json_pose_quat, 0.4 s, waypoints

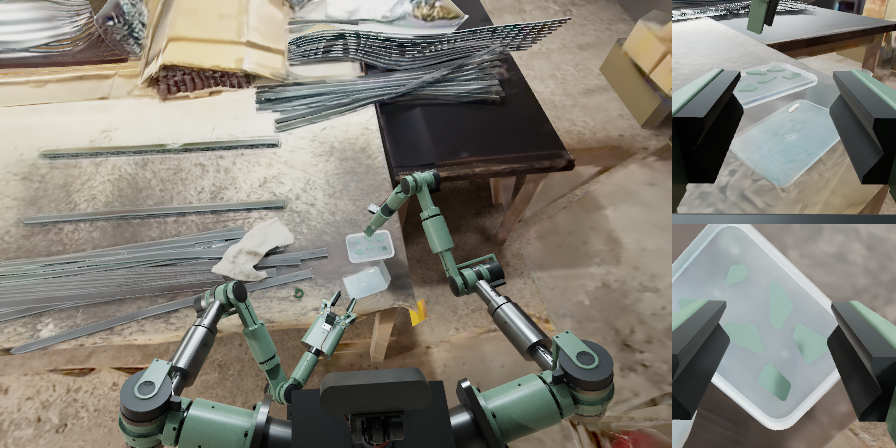R 653 -106 101, 20 23 -95, 73 -68 0, 48. L 382 14 118, 85 -52 -14, -52 -85 0, 42. Camera -117 48 1321, 55 -1 -84, -6 -100 -2
{"right": {"position": [0.653, -0.106, 0.101], "rotation": [0.064, -0.905, -0.396, -0.140], "gripper": 0.048}, "left": {"position": [0.382, 0.014, 0.118], "rotation": [0.179, 0.726, -0.202, 0.632], "gripper": 0.042}}

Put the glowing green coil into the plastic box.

{"right": {"position": [0.585, -0.212, 0.126], "rotation": [0.071, -0.907, -0.388, -0.144], "gripper": 0.049}, "left": {"gripper": 0.044}}
